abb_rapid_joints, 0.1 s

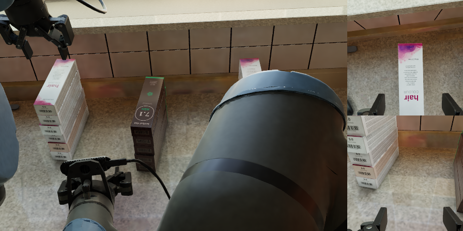R joints -23 -137 -107 16 42 40, 571 190 51, 87 11 -48, 13 -99 0, 73. L joints -80 -118 -71 -72 88 16, 739 287 246, 18 -3 -98, -12 -99 1, 74. Camera -4 -6 756, 73 4 -69, 0 -100 -5
T_ROB_R: MoveAbsJ [-22.7,-137.1,-106.6,16.0,42.1,39.7], vmax, fine, tool0;
T_ROB_R: g_MoveTo 73.4;
T_ROB_L: MoveAbsJ [-79.9,-117.7,-71.3,-72.4,88.1,16.1], vmax, fine, tool0;
T_ROB_L: g_MoveTo 73.7;

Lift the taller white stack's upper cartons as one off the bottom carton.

T_ROB_R: MoveAbsJ [-21.1,-142.0,-94.3,7.1,41.0,41.6], vmax, fine, tool0;
T_ROB_R: g_MoveTo 73.6;
T_ROB_L: g_MoveTo 74.2;
